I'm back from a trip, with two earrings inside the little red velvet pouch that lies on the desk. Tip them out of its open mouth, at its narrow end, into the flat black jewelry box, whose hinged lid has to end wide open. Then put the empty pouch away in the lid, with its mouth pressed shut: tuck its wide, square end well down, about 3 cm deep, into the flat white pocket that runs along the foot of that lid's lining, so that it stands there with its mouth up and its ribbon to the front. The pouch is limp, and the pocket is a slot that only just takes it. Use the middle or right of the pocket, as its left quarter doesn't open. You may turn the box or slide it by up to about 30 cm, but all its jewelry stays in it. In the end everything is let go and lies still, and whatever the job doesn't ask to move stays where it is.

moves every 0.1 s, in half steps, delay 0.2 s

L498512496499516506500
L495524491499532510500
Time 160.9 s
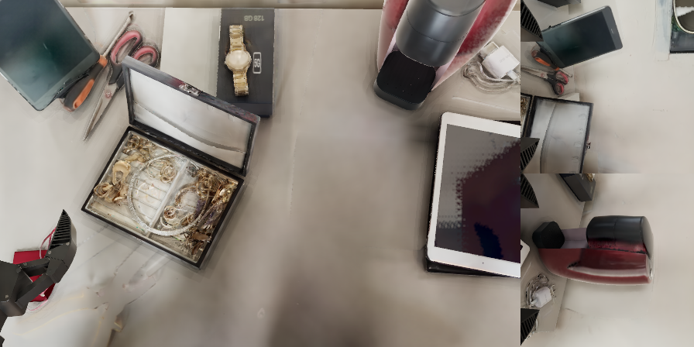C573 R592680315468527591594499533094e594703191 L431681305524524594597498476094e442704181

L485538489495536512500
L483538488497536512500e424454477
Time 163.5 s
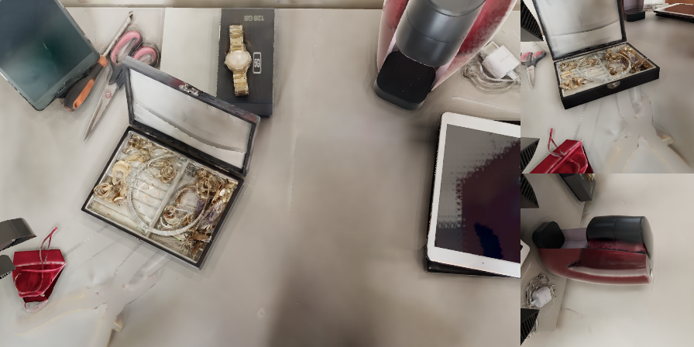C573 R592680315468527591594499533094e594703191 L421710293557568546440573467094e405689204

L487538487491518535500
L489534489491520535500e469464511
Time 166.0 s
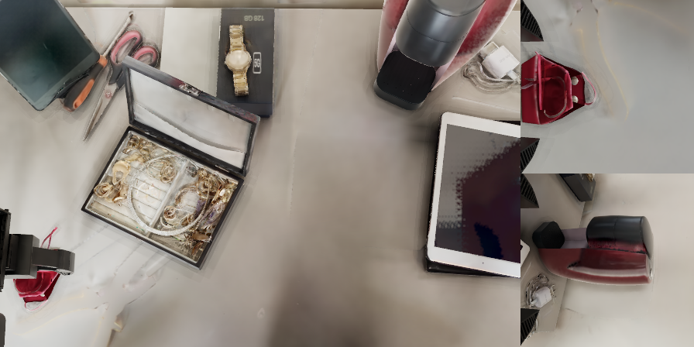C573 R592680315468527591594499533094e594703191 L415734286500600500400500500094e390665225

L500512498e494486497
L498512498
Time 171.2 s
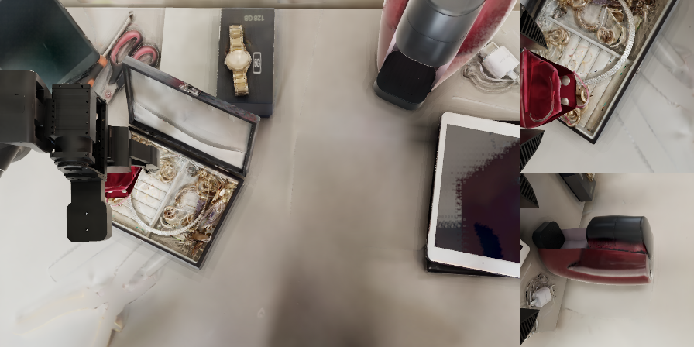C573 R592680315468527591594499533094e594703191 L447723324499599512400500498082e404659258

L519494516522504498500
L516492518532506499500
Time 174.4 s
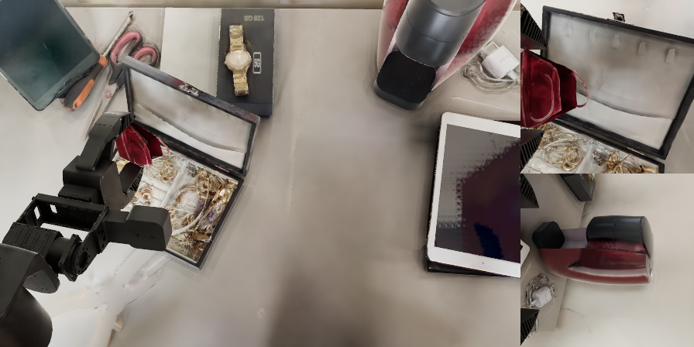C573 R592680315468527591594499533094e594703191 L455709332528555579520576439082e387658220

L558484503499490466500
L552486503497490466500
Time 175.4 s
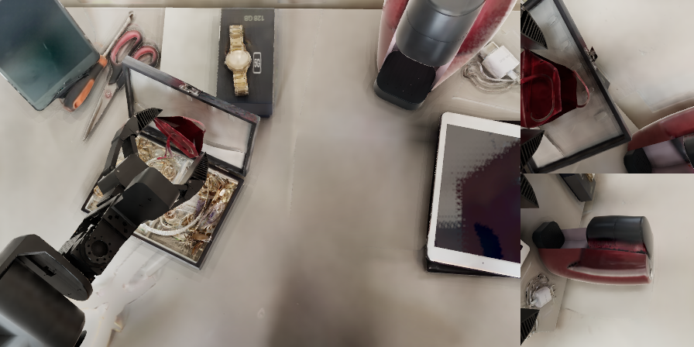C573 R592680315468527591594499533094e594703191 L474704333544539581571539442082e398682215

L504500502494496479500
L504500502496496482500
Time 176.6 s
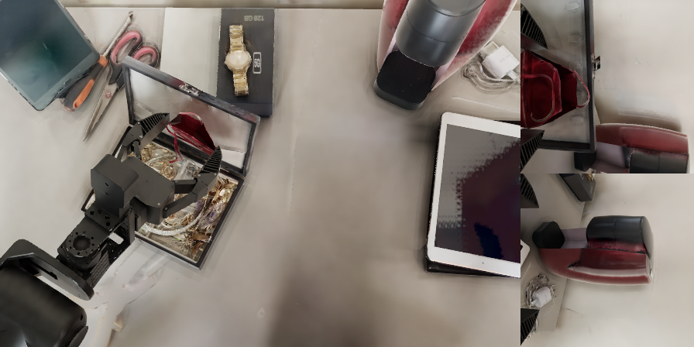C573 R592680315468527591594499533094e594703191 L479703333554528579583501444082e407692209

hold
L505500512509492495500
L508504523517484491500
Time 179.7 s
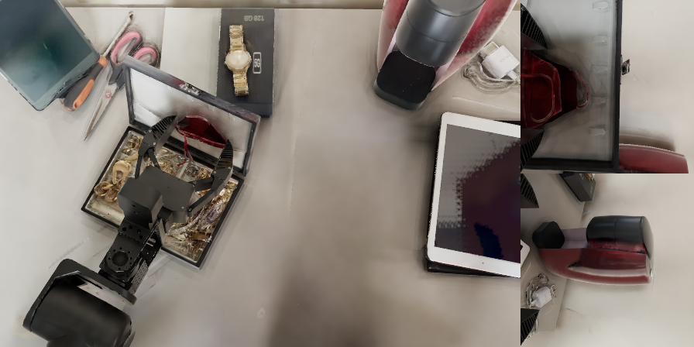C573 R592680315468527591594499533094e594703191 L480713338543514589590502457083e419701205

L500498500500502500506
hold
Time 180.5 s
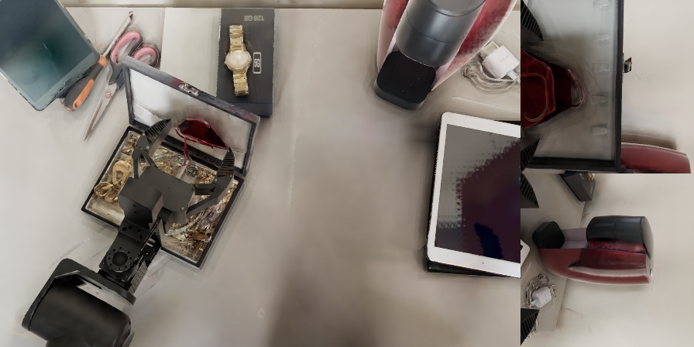C573 R592680315468527591594499533094e594703191 L480713337543517589590501456095e417699204

L546464462489500505500
L552482481494500503500
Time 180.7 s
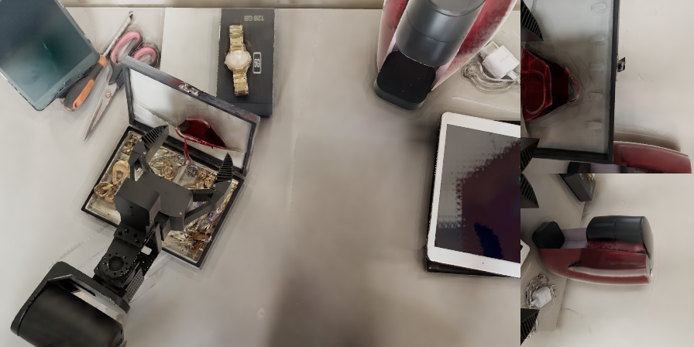C573 R592680315468527591594499533094e594703191 L481709333542522588590500457095e416698203

L554486499
L535502515
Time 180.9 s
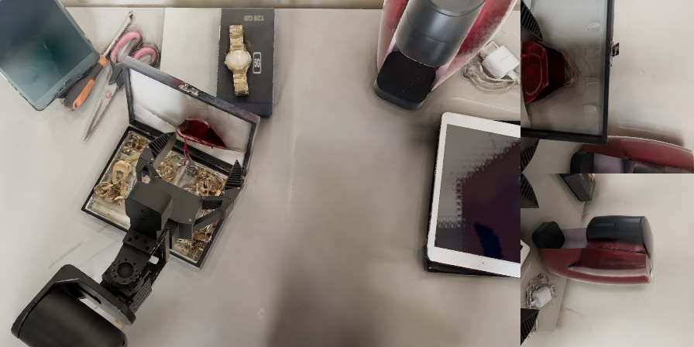C573 R592680315468527591594499533094e594703191 L486707330541526587590500457095e417699204

L524506522
L516508524
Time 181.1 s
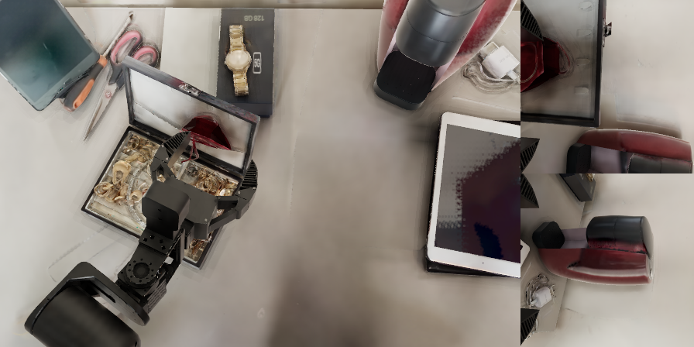C573 R592680315468527591594499533094e594703191 L490707332542525587590500457095e419700207

L516508524
L509504515
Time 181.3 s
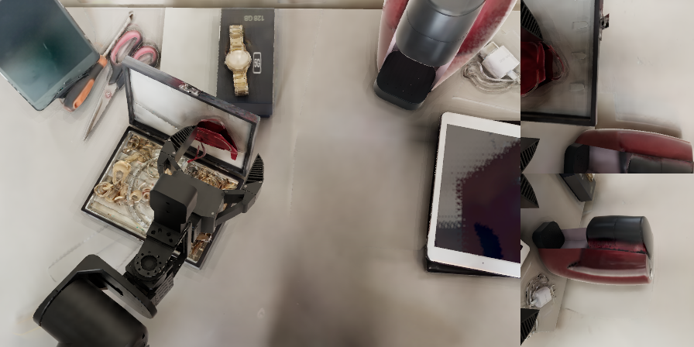C573 R592680315468527591594499533094e594703191 L491707334542525587590500457095e420702209

L504502504
L494490481496502502500
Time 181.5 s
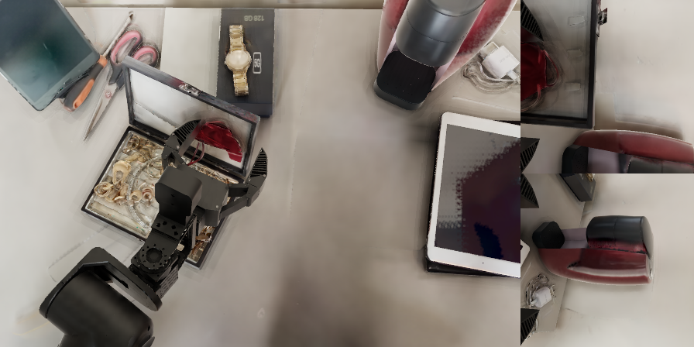C573 R592680315468527591594499533094e594703191 L492708336541525587590500457095e421702211

L483478462494502503500
L474462459493502505500e484490480
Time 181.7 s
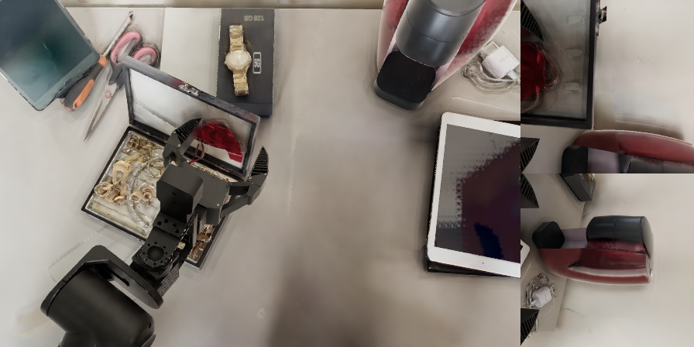C573 R592680315468527591594499533094e594703191 L492708335542527586590500456095e420702210

L473460463489502505500e487492491
L468444477485508507500
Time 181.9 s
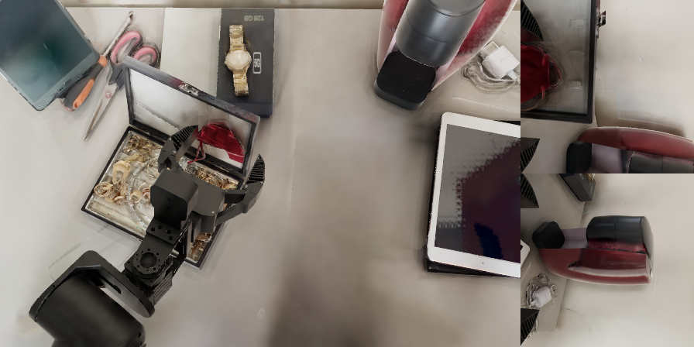C573 R592680315468527591594499533094e594703191 L490705330542531585590501455095e419701209

L463434491483514512500
L453416506487514515500
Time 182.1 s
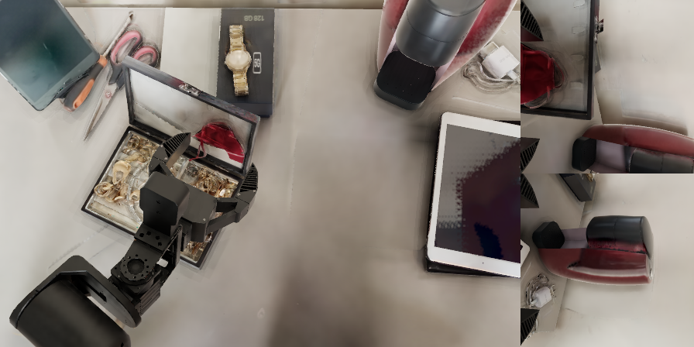C573 R592680315468527591594499533094e594703191 L488702326545538581588498452095e417700212

L453412510485514515500
L466440515493506507500
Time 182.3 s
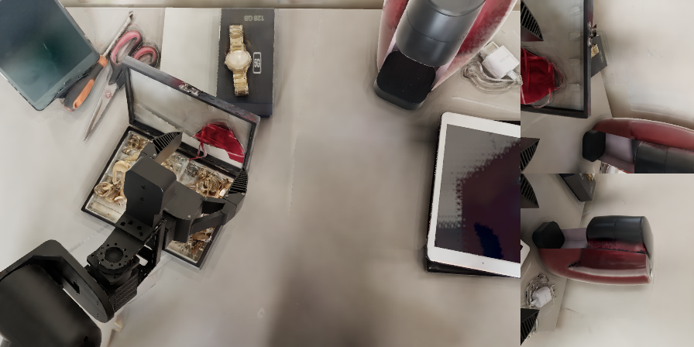C573 R592680315468527591594499533094e594703191 L484696325548546575585499447095e416698221

L482464520e491486527
Le490492499
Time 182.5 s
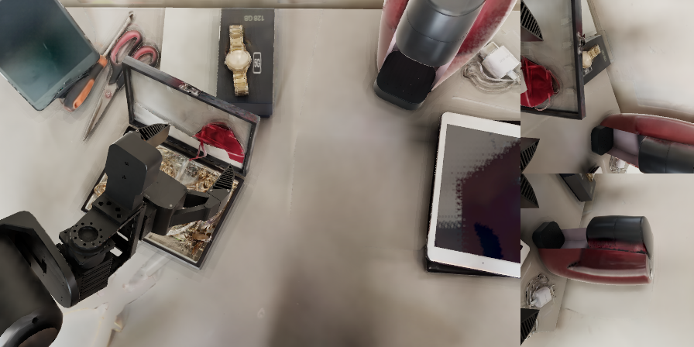C573 R592680315468527591594499533094e594703191 L480688327548550572583500445095e416696229

L500504498
hold
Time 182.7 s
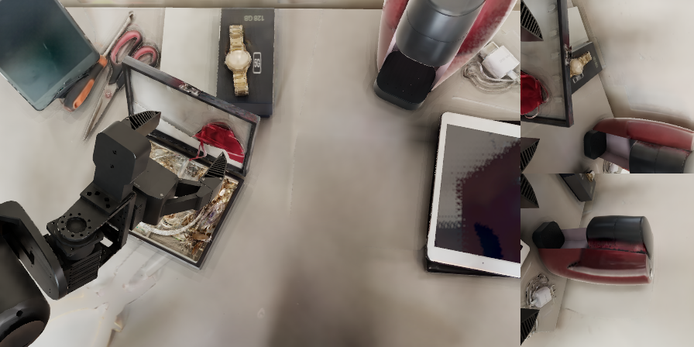C573 R592680315468527591594499533094e594703191 L480688327548550572583500445095e415695231

hold
hold
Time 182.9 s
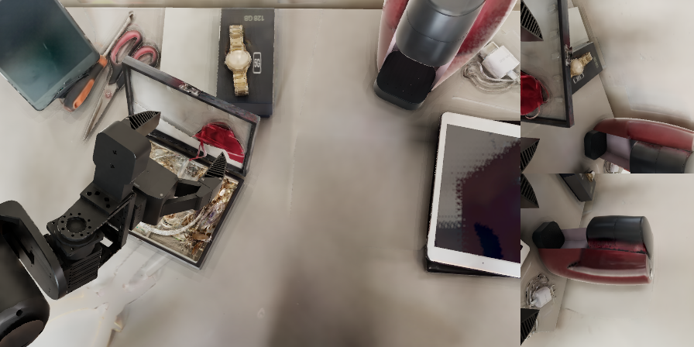C573 R592680315468527591594499533094e594703191 L480688327548550572583500445095e415695230

hold
L503528512511494495500
L508554525519486490500
L516564501509492491500
L520562504511492491500
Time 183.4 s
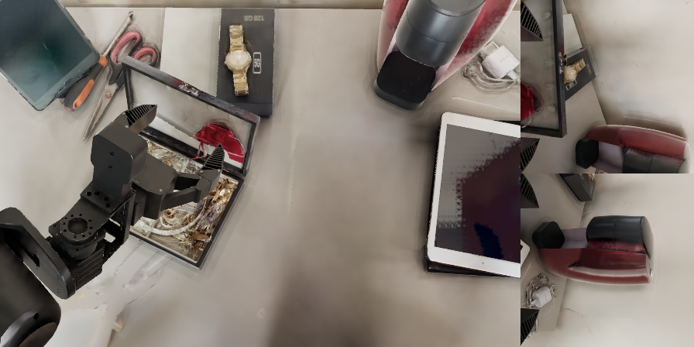C573 R592680315468527591594499533094e594703191 L479691331545541580587502450095e414697222

L510560523519484490500
L518560506507492491500
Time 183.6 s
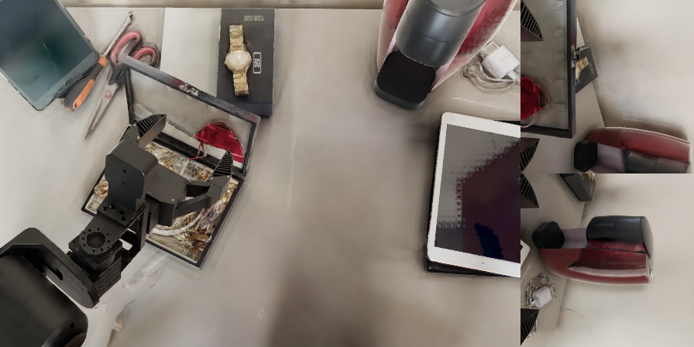C573 R592680315468527591594499533094e594703191 L480695333543535583589502454095e415698214

L519544510503498494500
L516526528508498497500
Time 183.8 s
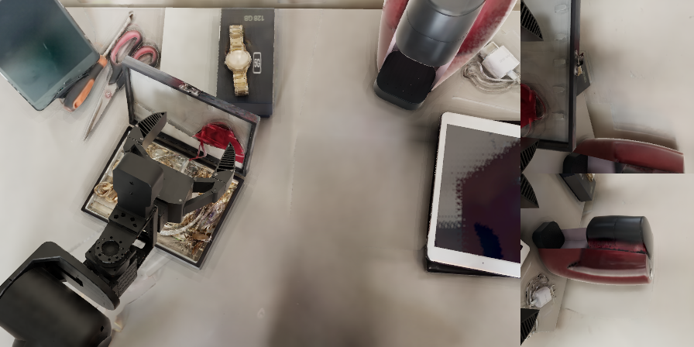C573 R592680315468527591594499533094e594703191 L482702333541531586590500457095e417700210

L518526526
L514514523
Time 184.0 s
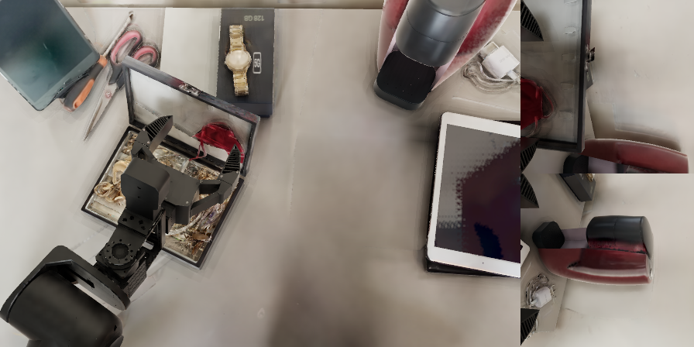C573 R592680315468527591594499533094e594703191 L483703336541528587591501458095e418700209

L504502518
L497502510
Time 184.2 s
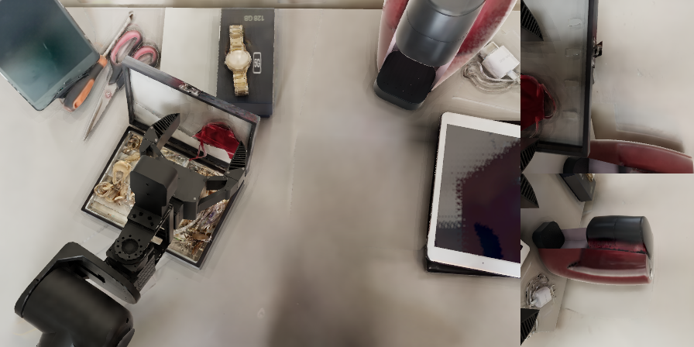C573 R592680315468527591594499533094e594703191 L485706338541528587591500458095e420701211

L487508507
L477510510
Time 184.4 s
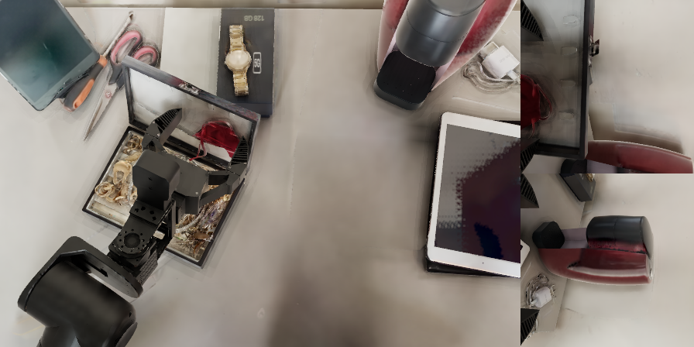C573 R592680315468527591594499533094e594703191 L485706339541527587590500457095e420702212

L469512511
L467510513
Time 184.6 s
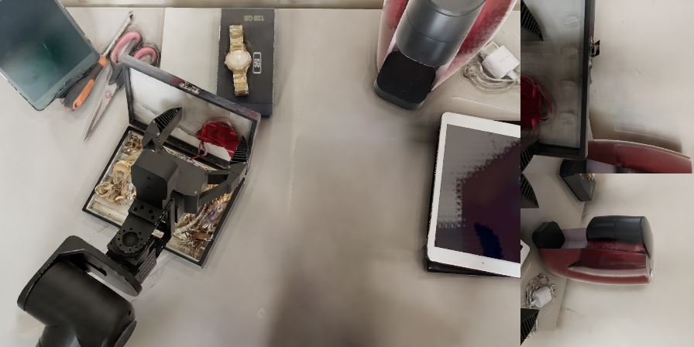C573 R592680315468527591594499533094e594703191 L484707340542527587590500457095e420701212

L471508513
L473506512
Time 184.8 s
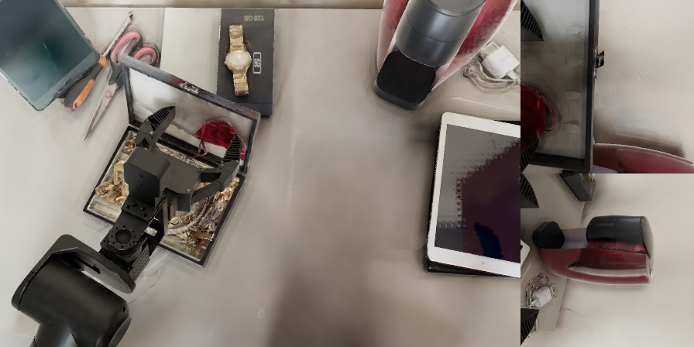C573 R592680315468527591594499533094e594703191 L481708341541527587590500457095e419701212

L486502505
L496500500
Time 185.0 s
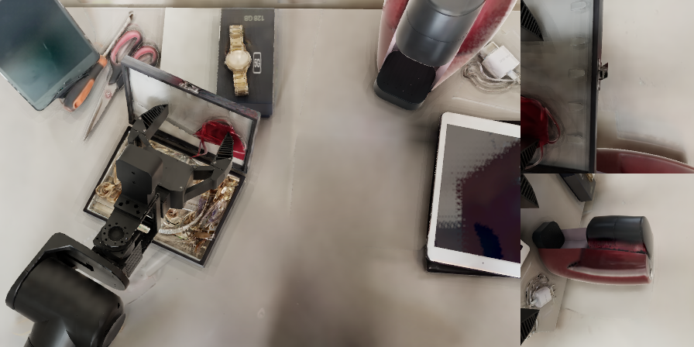C573 R592680315468527591594499533094e594703191 L479709342541527587590500457095e418700212

L499498492
L497494490
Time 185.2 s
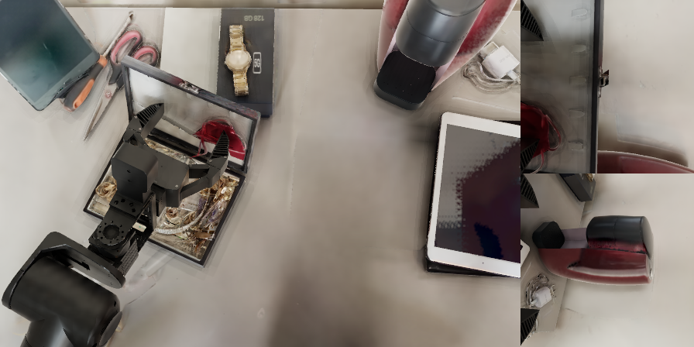C573 R592680315468527591594499533094e594703191 L478709342541527587590500457095e418700211

L495492489
L493492491
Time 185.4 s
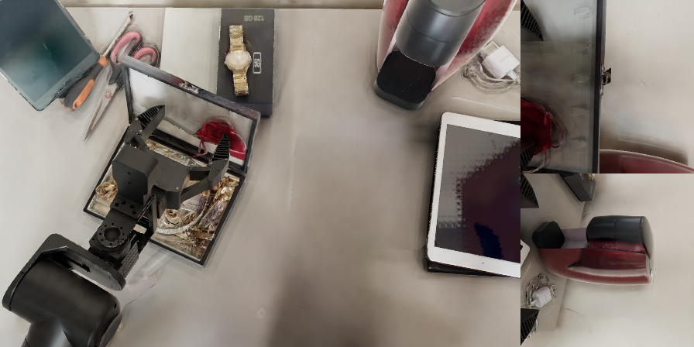C573 R592680315468527591594499533094e594703191 L478709341541527587590500457095e418700211

L493492489
L493492489e501500486
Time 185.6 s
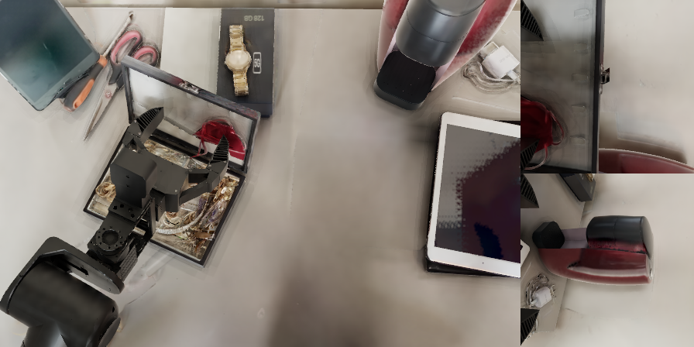C573 R592680315468527591594499533094e594703191 L478708340541527587590500457095e417700210

L497496494e505502488
hold
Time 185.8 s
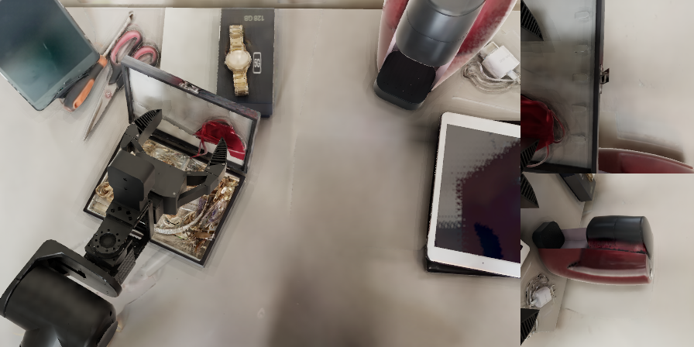C573 R592680315468527591594499533094e594703191 L477707339541527587590500457095e417700209

hold
hold
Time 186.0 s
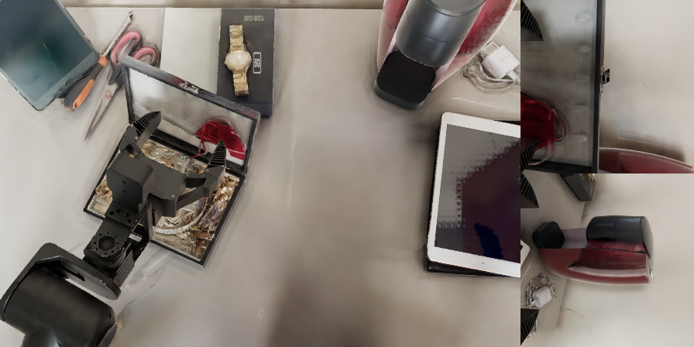C573 R592680315468527591594499533094e594703191 L477707338541527587590500457095e417700208

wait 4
L501506508502496500500
L505510516
L510514517500494498500
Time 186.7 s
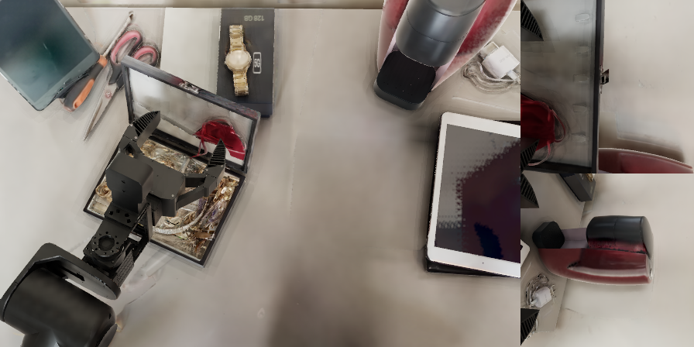C573 R592680315468527591594499533094e594703191 L477707339540527588591501458095e418700208

L509508517500494500500
L507506511
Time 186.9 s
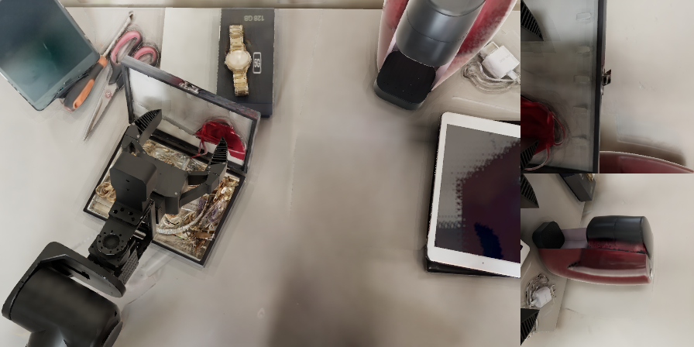C573 R592680315468527591594499533094e594703191 L478708340539527588591501460095e419701209

L499502510
L489502511
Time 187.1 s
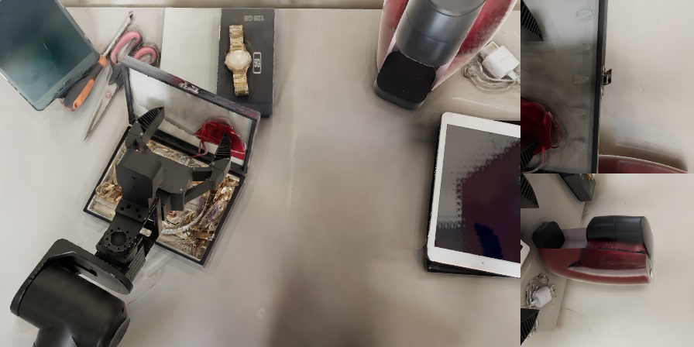C573 R592680315468527591594499533094e594703191 L478709342537527589592501461095e421702210

L481502512
L473502514
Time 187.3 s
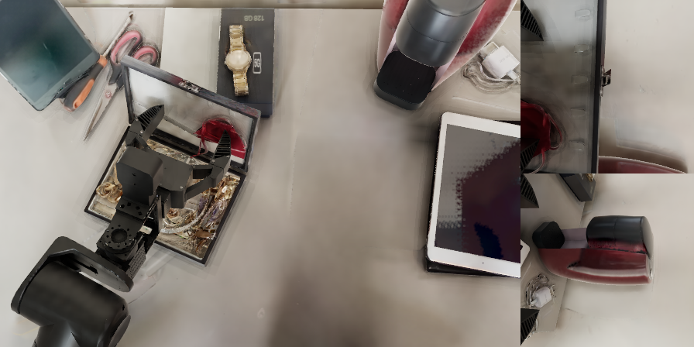C573 R592680315468527591594499533094e594703191 L478709343537527589592501461095e421702211

L468500515
L470498515
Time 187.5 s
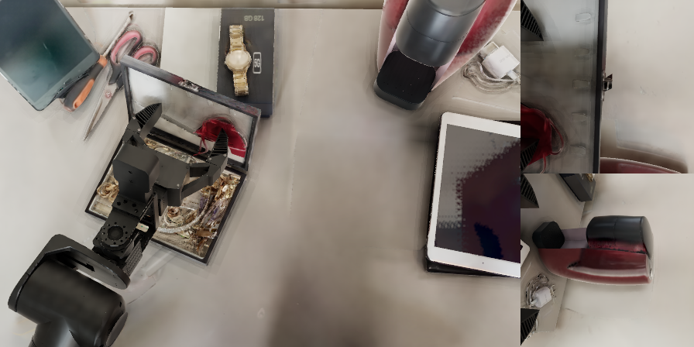C573 R592680315468527591594499533094e594703191 L476709344537527589592501461095e420702211

L472498516
L483498510
